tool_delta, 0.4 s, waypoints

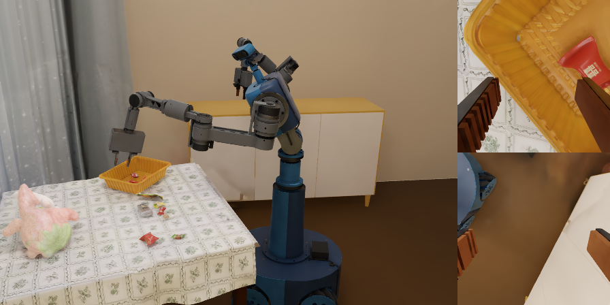R 71 572 2534, -11 99 0, -48 -6 88, 68. L -461 696 1774, -28 96 5, 89 24 38, 45. Base. Head 35 42. Camera 818, 0 34 94, 100 0 0

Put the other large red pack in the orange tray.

R500500500 L309438505494487483501 B500500499 E499500
